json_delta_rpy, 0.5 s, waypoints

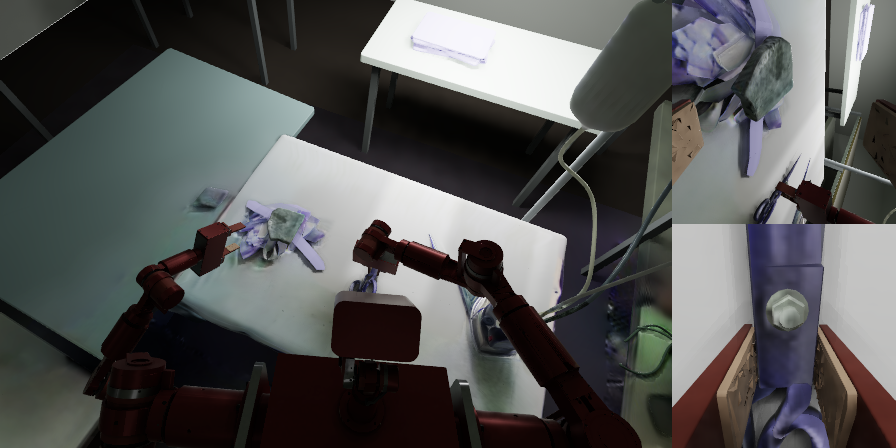R 473 -70 15, 0 -6 -100, -29 -95 6, 22. L 482 362 169, 70 -49 -52, 42 -30 85, 74. Camera -9 51 1142, 50 2 -87, 7 -100 2

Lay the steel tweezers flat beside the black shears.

{"right": {"rotation": {"roll": 0.0, "pitch": -0.4, "yaw": -0.1}, "grip": 0.51}, "left": {"position": {"x": 0.3, "y": -2.9, "z": -2.0}, "rotation": {"roll": 0.3, "pitch": 1.2, "yaw": -0.1}}}
